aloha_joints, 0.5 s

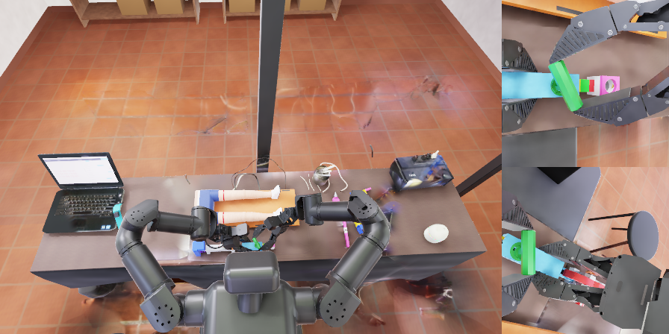R joints -114 -46 146 -115 -51 -7 38, 299 -51 68, -30 57 -76, 89 46 -1, 55. L joints -107 39 -132 -125 76 26 -3, 294 -3 23, 0 -50 -86, -100 -1 1, 30. Camera -82 -1 1339, 53 -2 -84, -4 -100 0
[-1.873, 0.679, -2.312, -2.184, 1.329, 0.453, -0.052, 0.28, -1.991, -0.801, 2.552, -2.003, -0.897, -0.128, 0.663, 0.51]

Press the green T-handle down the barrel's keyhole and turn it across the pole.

[-1.873, 0.679, -2.312, -2.184, 1.329, 0.453, -0.052, 0.17, -2.073, -0.943, 2.615, -2.253, -1.049, 0.102, 0.344, 0.42]
